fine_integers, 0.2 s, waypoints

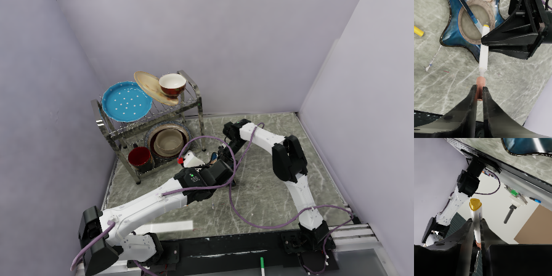R 288 29 140, -46 70 -55, -43 -72 -55, 11. L 213 46 208, 66 -8 -74, 50 -70 52, 9. Camera -97 78 850, 63 -2 -78, -7 -100 -3
28773,2909,14048,-22516,3072,8143,1140,21320,4587,20817,24565,9924,8903,868

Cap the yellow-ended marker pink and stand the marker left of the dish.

28632,2929,14224,-22460,3081,8258,0,21384,4517,20828,24546,9958,8858,0
